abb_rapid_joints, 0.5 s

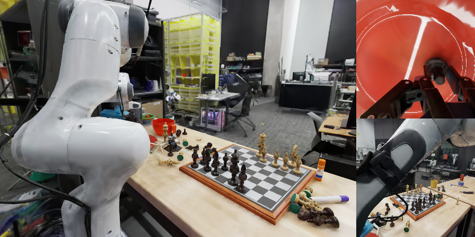R joints 45 22 13 -112 -7 135 34, 333 517 31, -1 0 -100, -46 89 0, 30. Camera -99 -388 398, 64 72 -25, 75 -66 0
MoveAbsJ [45.1,21.6,12.7,-112.5,-7.0,135.0,34.2], vmax, fine, tool0;
g_MoveTo 29.8;

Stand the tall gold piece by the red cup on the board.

MoveAbsJ [41.5,13.5,13.5,-109.0,-4.2,123.5,18.6], vmax, fine, tool0;
g_MoveTo 46.5;
